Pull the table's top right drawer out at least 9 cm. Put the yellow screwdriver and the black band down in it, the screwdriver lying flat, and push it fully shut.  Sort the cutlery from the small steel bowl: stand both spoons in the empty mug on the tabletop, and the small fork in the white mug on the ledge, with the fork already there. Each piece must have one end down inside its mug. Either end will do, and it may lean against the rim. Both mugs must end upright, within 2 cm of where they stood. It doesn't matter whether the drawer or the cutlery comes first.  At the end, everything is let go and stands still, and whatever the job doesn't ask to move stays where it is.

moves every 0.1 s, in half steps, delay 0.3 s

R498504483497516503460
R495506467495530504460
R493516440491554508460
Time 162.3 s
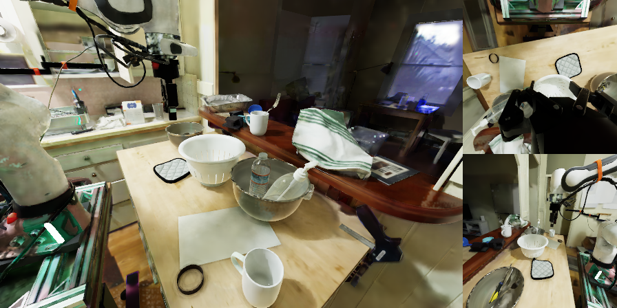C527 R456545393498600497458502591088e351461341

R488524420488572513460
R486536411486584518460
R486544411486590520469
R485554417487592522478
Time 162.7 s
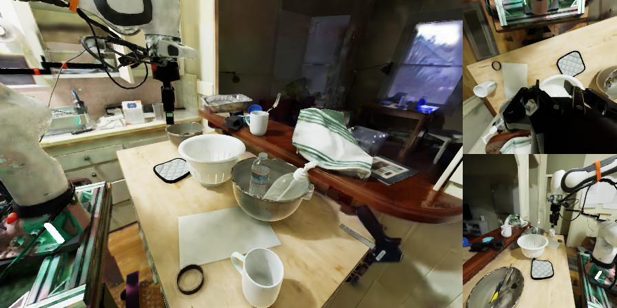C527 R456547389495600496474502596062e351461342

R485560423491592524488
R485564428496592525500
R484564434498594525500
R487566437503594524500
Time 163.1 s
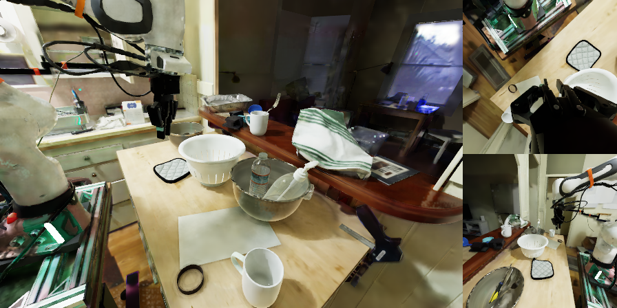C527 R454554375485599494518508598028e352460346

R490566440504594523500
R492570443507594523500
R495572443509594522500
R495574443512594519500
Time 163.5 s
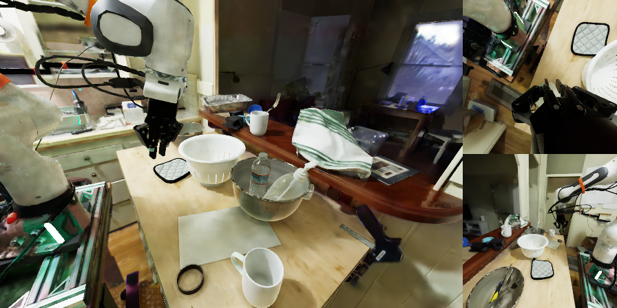C527 R452564364472596503559514580026e357458350

R497574442513596518500
R497572442515596517500
R498572443516594515500
R498572443518594514500
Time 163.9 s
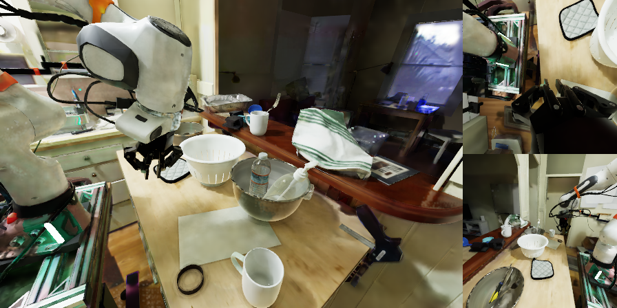C527 R451574354468592522587519545026e365457350

R498572440519594513500
R497570439521594511500
R497570436521594508500
R497568433521594506500
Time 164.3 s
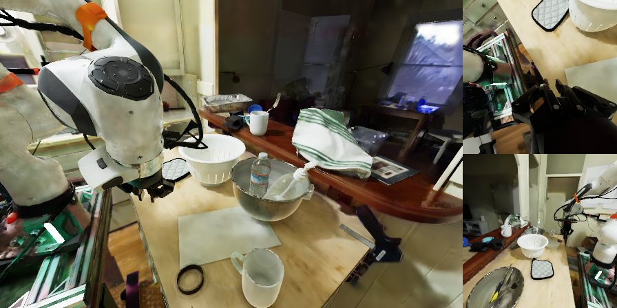C527 R450585345478588543597524502026e372457348

R497566430521594503500
R498562425521592500500
R497560418521590497500
R492572403516572497500
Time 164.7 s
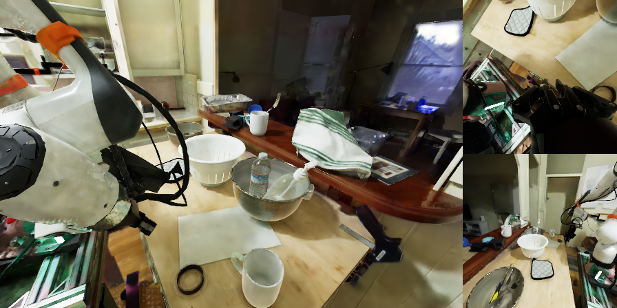C527 R450596335500582558587528459026e378457345

R487584391511556498500
R489598427507532499500
R495608464504514502500
R502600496
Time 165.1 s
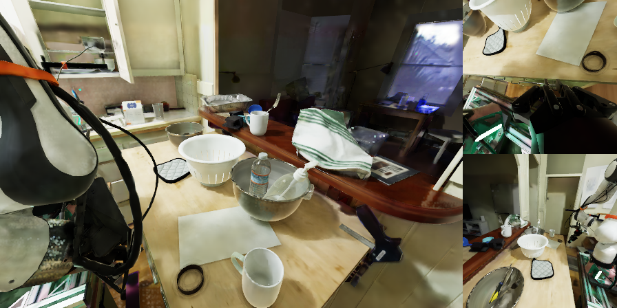C527 R449604323528575560562533429026e386458339

R504586510
R509556508
R511528501
R516510497
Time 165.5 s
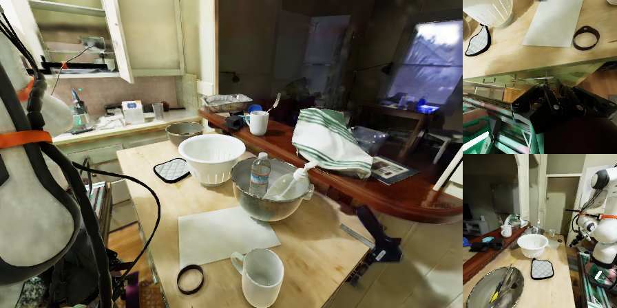C527 R446618317534575557554534423026e402463333

R516498497
R516496500503502495500
R514496501503502495500
R510498499
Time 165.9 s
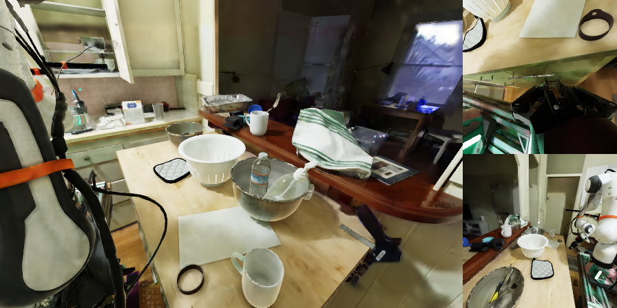C527 R445624318532575558554535424026e410467331

R504500499
hold
hold
hold
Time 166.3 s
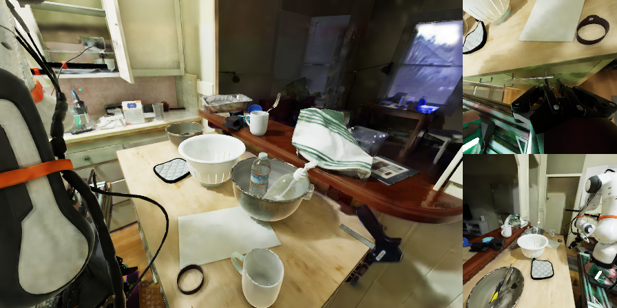C527 R447623318534574558555535424026e410467331

hold
hold
hold
hold
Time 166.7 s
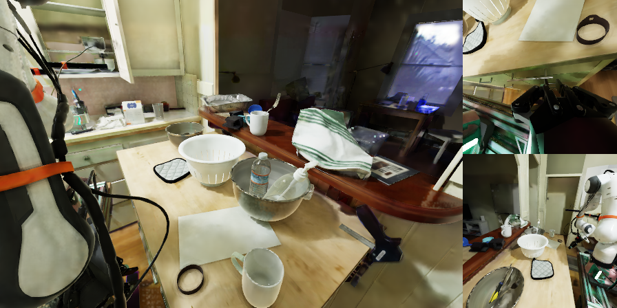C527 R447623318534574558555535424026e411468331

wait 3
R506510510
R510520520
R516540536
R519558552
R520572559
R520580562497496505500
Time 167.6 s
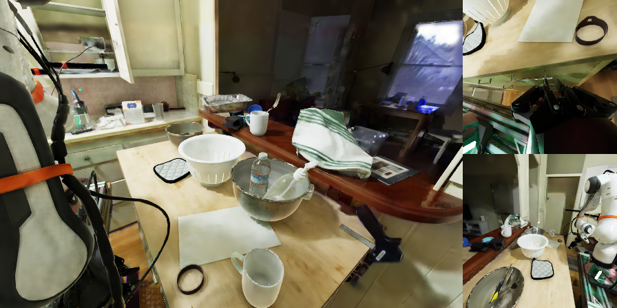C527 R449624318536573558554534423026e412468331

R516580555495496507500
R513578548495496507500
R508568533495496507500
R503560524495496507500
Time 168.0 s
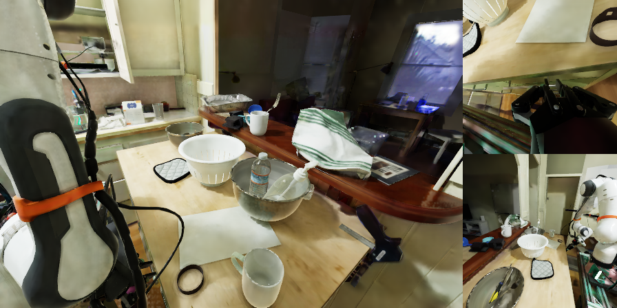C527 R453632327537571559554535423026e420473331

R500548516494496505500
R499538511494496505500
R497526508494496505500
R497518505495498507500
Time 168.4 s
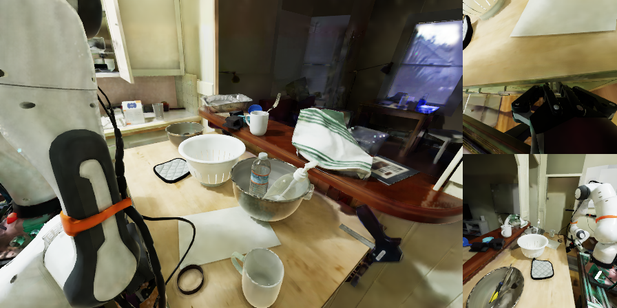C527 R455640333537571560554535424026e428479331

R495512504494498505500
R494510502494498505500
R493510504494498505500
R493510504495496507500
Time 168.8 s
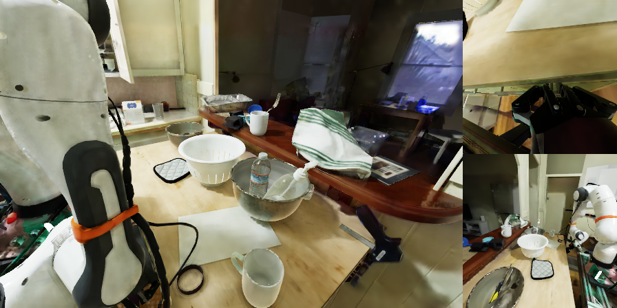C527 R456643334536572560555535424026e430482331

R494508505497498505500
R494506505
R496504501
hold
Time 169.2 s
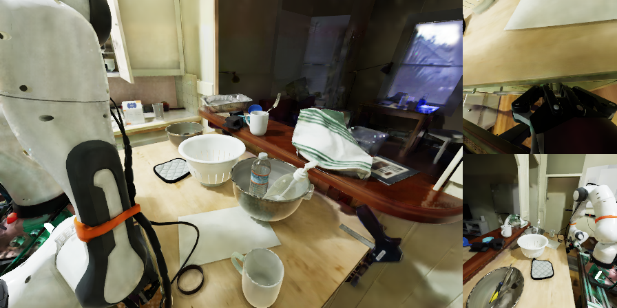C527 R455643334535573559555535424026e430482331

hold
R499498498500502503474
R499500498500500500474
R499498498500500500476
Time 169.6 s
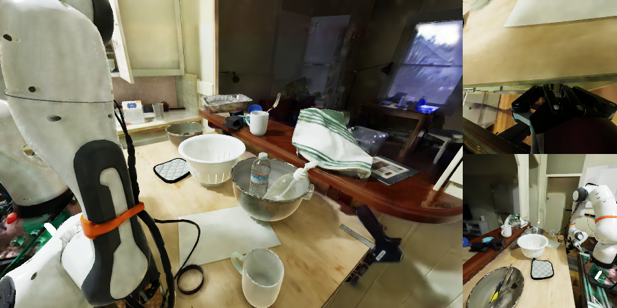C527 R455644335534574558555535424026e431482332

R498498501500500500486
R498498504500500500492
R498498504500500500492
R498498504500500500492
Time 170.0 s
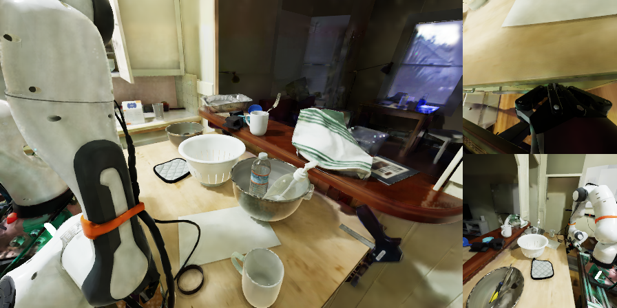C527 R455644334534574558554535423009e431482332

R498498504
R498498504
R498498504
R493498501500498500492
R489498496500498503492
R474498486495496507492
R460498476492494512492
R441500464489492518492
R426500453486490520492
R418502447484490522492
R416502444483490520492
R417502445485490519492
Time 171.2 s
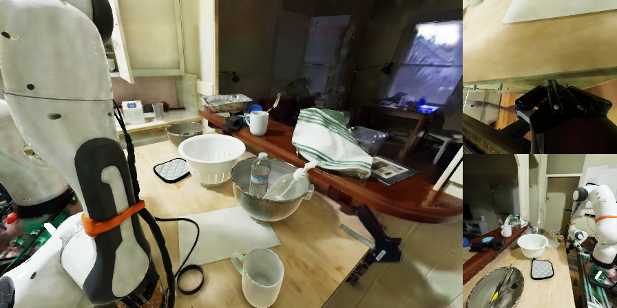C527 R453644332530576557554535424009e430482332

R418502447485490519492
R420502448486490518492
R420504448486490518492
R425504451488492516492
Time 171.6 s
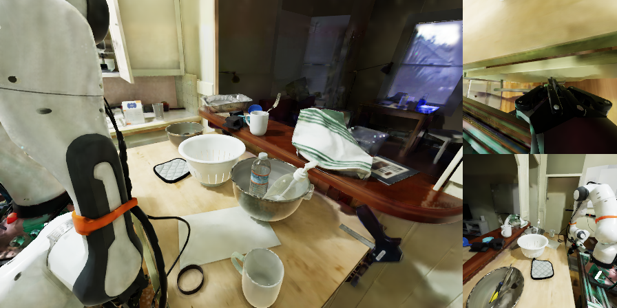C527 R444645326523581554554535424009e429480332

R431504454489492515492
R440504462489492512492
R448504468491494511492
R460504476492494509492
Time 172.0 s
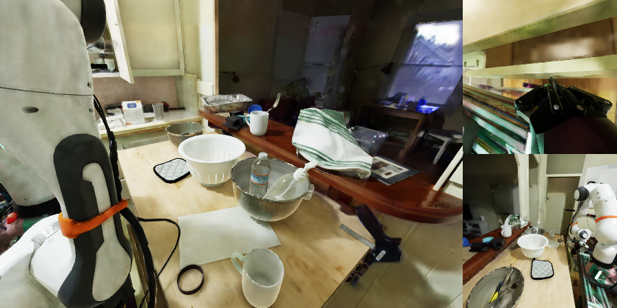C527 R436645320516585551554535424009e428480331

R467504481494494508492
R467504481494494508492
R467504481494494508492
R467504481494494508492
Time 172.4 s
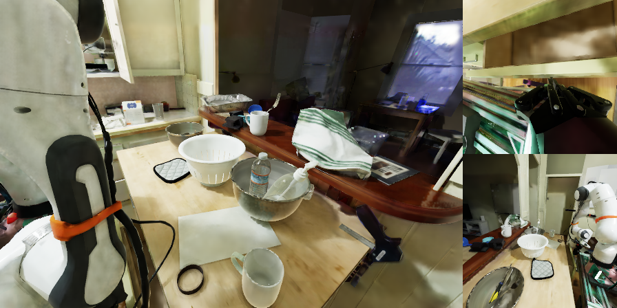C527 R433645318514586549554535423009e428479331

R467504481494494508492
R467504481495494507492
R467504481495494507492
R467504481495496507515
R467502481495496507515
R467502481495496507515
R473502484497496505506
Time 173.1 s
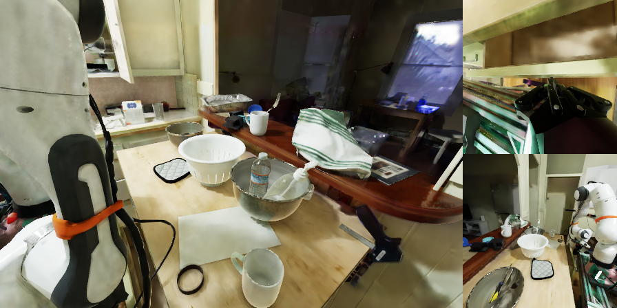C527 R433645318514586549554535423009e428479331

R473502481495496504500
R473502481495496504500
R473502481495496504500
R473502481495498504500
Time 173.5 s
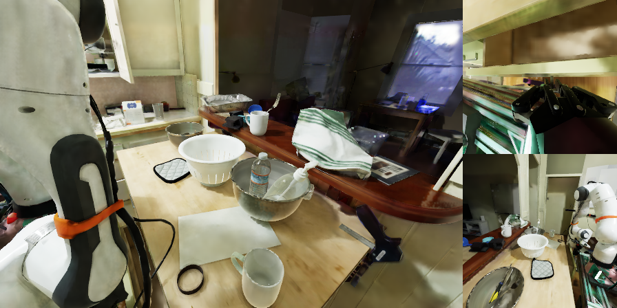C527 R432645318513586549554535424024e428479331

R473502481495498504500
R473502481495498504500
R488500492495498504500
R503498503495498504500
R507482499495498504500
R510464496
R510434484
R510408472
R500382449
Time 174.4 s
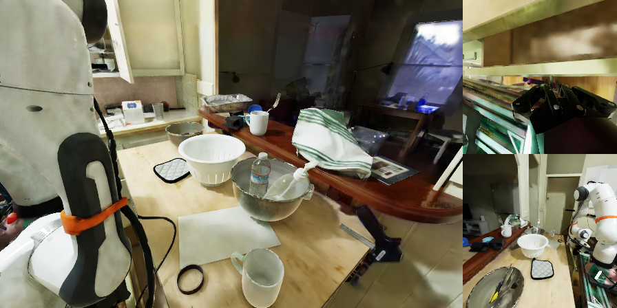C527 R432645318510587547554535423023e427479332

R492366433502502493500
R506344465502492493500
R528326507502482493500
R550326575498472494500
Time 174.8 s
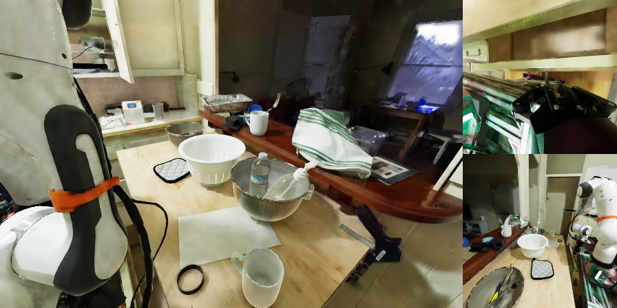C527 R431636309506589545554535423023e419472334

R565330629495466491500
R562346667494464490500
R548358682494462490500
R534372684491460492500
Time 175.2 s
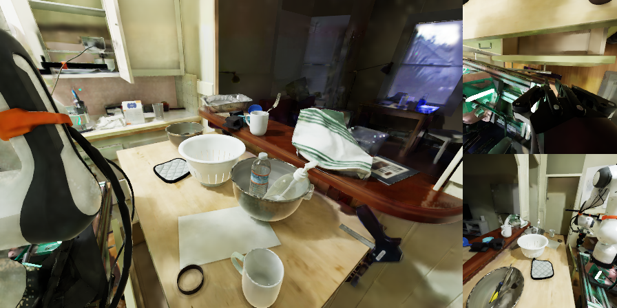C527 R432615304498591541561534428023e394461337

R521384678488460495500
R514398677486458496500
R507406675485458498500
R502416672485458498500
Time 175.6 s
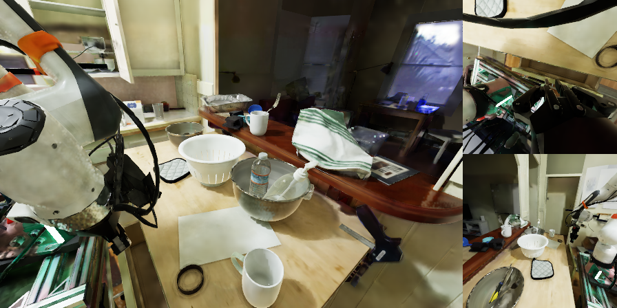C527 R442596328493593535575528440023e364458343

R502420672485458498500
R502426674486458496500
R503426676487458498500
R504428677487458501500
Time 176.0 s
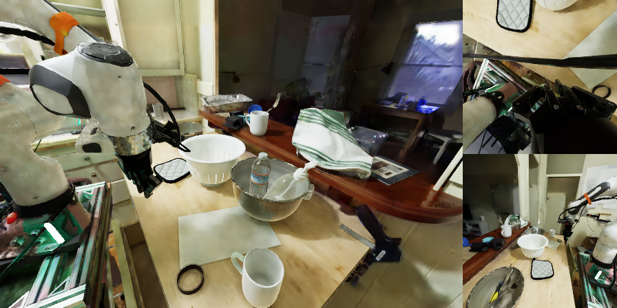C527 R447583354489597524587521455023e350461346

R507432678487460501500
R508440679486460502500
R511446682486460502500
R512454684486458505500
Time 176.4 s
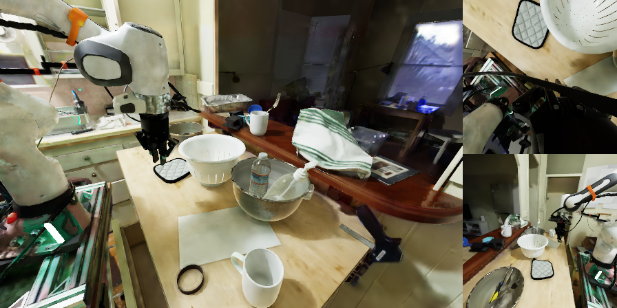C527 R449574381490599512596513474023e348461345

R514458685486458505500
R515464684484458503500
R517468682480458502500
R519474683480458499500
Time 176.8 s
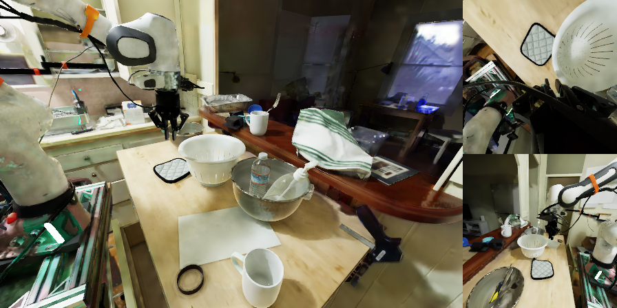C527 R451565408494600504600506493023e356459348

R521478684480458499500
R522484686482460497500
R523490687482462497500
R523508687486470499500
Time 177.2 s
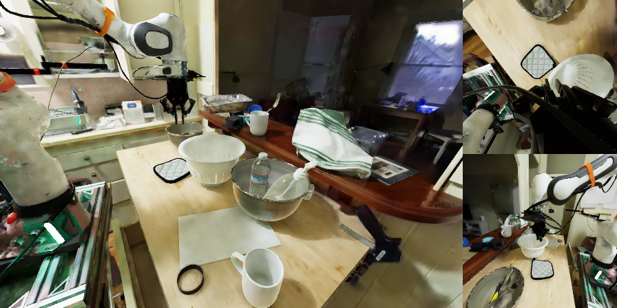C527 R452560435499600496599501515023e371457358

R523524687489478502500
R523552647490488504500
R521572609490494506500
R517572559492498507500
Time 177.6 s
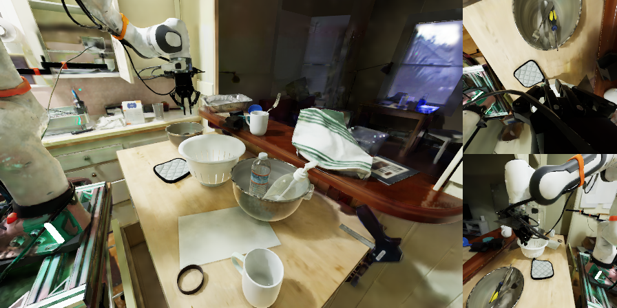C527 R455559463507599491594497533023e388460370

R515562526492500507500
R512532511
R508508506
R505492506
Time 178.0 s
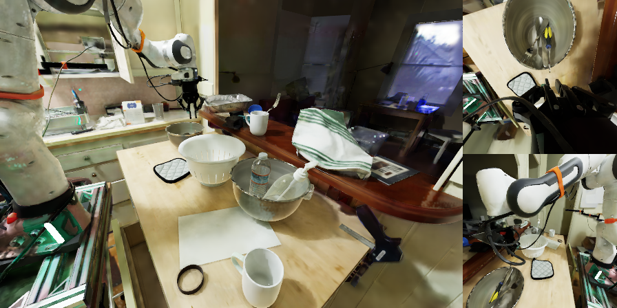C527 R456570478505599489593499536023e402467382

R504486505
R503488503
R501490502
R502492499
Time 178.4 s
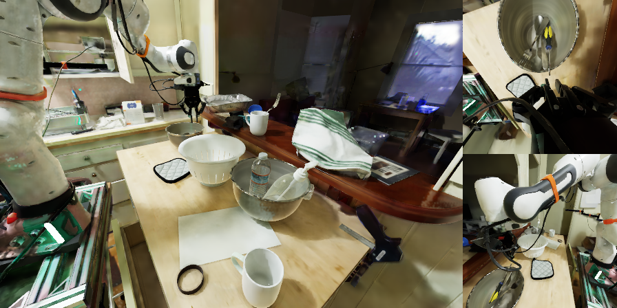C527 R457574479504599488593501536023e405469384

R500496497
R502498496
hold
hold
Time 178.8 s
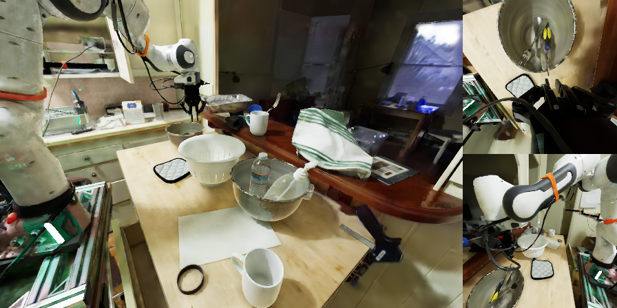C527 R458573480505599488593500536023e405469384

hold
hold
hold
hold
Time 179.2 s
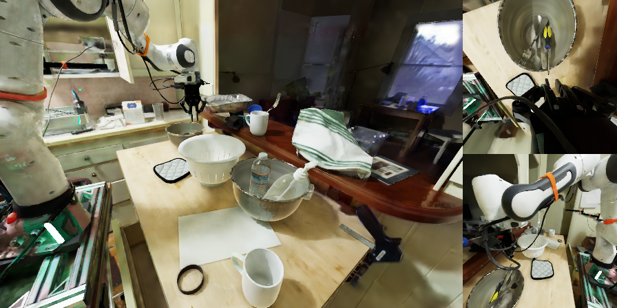C527 R458573479504599487593501536023e405469385

hold
R495516504
R494534508
R495556510
R498572510
R501572507
R500564503504504499500
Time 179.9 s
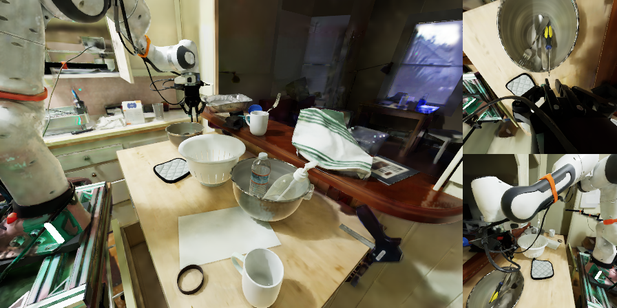C527 R457575479504599486593502537023e406470386

R500548500505504496500
R499534498505504496500
R499520498505502496500
R497510500506502498500
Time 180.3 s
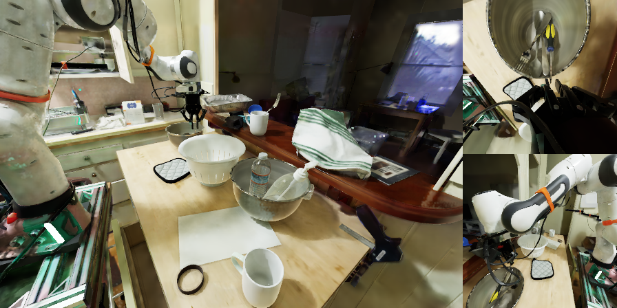C527 R457585480503599485593503537023e409473389

R497506500506502498500
R497504500506502498500
R497504500506502498500
R496504498506502498500
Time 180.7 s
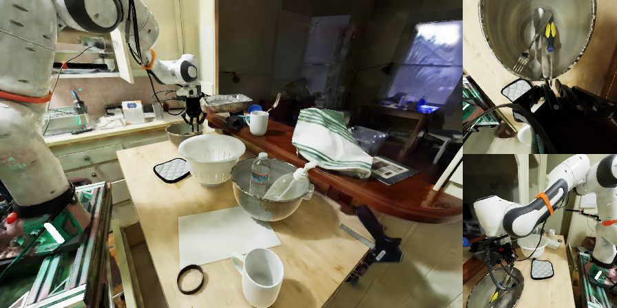C527 R458588480503599485593502537023e410474389

R496502495
R498498494
R499494493
R499492493
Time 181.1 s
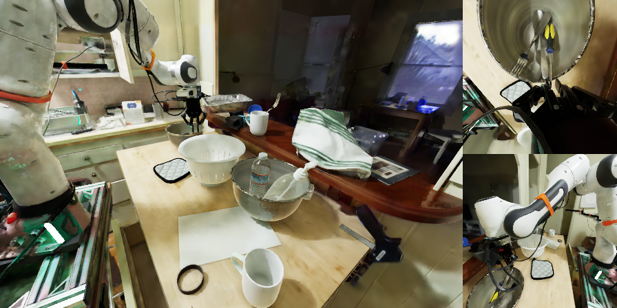C527 R458589481504599486593501537023e409474389

R499492496
R500496497
hold
hold
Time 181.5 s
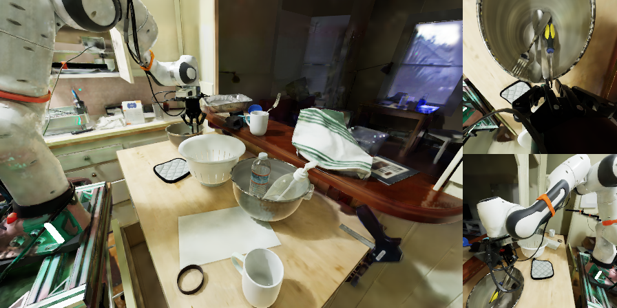C527 R457588480505599487593500536023e409473389

hold
R497502503
R498502504
R498502504
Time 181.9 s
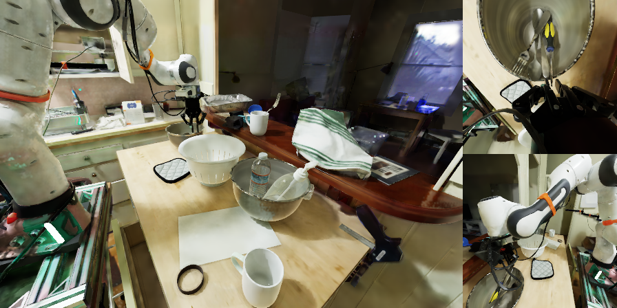C527 R457588480505599487593500536023e408472388

R498502504
R498502504
R498502504
R498502504
R498502504
R498502504
hold
R500502503498500501477
R500502503498502501477
R501502502498502501480
R501500502500502500489
R501500502500500500494
R501500502500500500495
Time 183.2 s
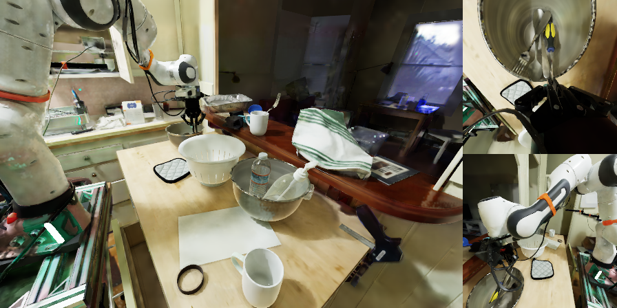C527 R457588480505599487593500536009e408472388

R503478497500500500495
R505458493
R505416482498502501495
R503380468497504500495
R499344442494510500495
R494324420494516500495
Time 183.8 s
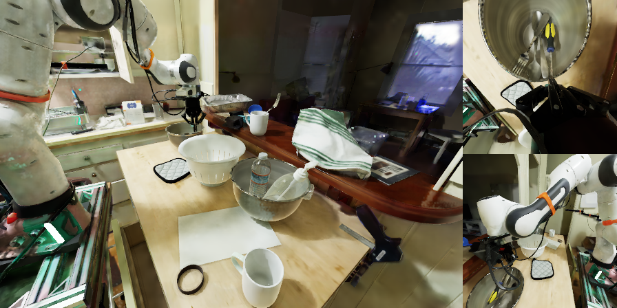C527 R458586480504599488594500535006e408472388

R487328389493522501495
R483340366493526501495
R482364343493528501495
R478384327493530501495
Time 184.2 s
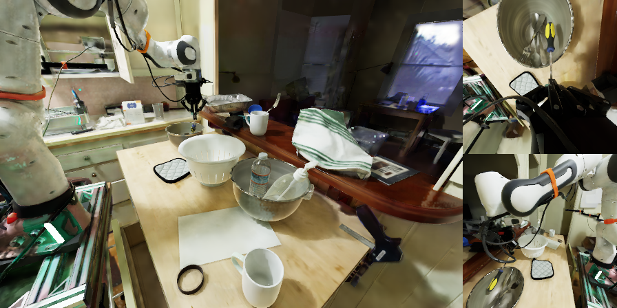C527 R459567475502599486596502527006e402467382

R475406311493530501495
R470420303493530501495
R468436297494530502495
R465446294494530502495
